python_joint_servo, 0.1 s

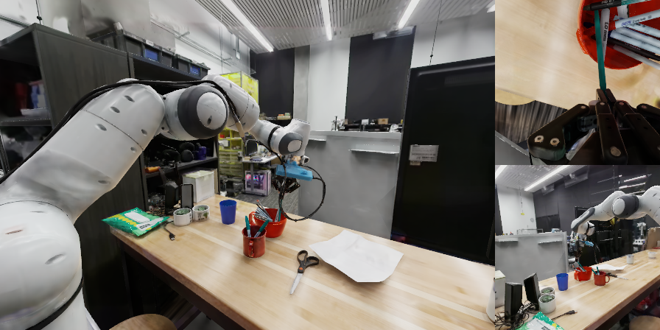R joints -7 41 -4 -71 20 115 -45, 755 -71 136, 8 25 -97, -45 87 18, 6. Camera -35 -407 447, 82 54 -19, 55 -84 -1
arm.servo_j([-0.128, 0.717, -0.063, -1.248, 0.341, 2.002, -0.781])
arm.gripper.move(0.006)

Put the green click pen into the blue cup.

arm.servo_j([-0.197, 0.585, -0.013, -1.363, 0.447, 2.052, -0.932])
arm.gripper.move(0.000)
